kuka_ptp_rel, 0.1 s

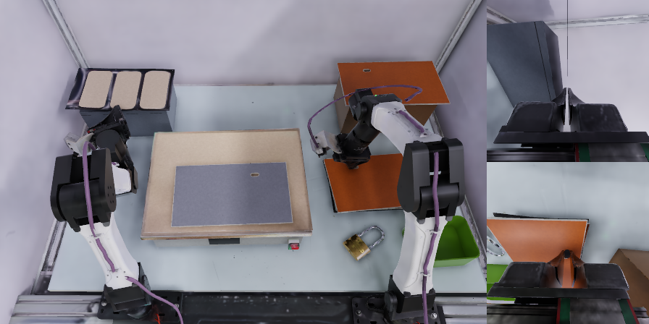R joints 9 120 95 -65 -15 -90, 397 -234 52, -3 26 -97, 99 16 1, 11. L joints 14 111 42 69 -15 -86, 487 432 160, 88 48 0, 3 -6 100, 2. Camera -169 34 937, 54 3 -84, 4 -100 -2

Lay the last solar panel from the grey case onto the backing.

R: GRIP(0.0)
L: PTP_REL {A1 -0.01, A2 -0.30, A3 0.15, A4 -0.02, A5 0.01, A6 0.70}
L: GRIP(0.0)
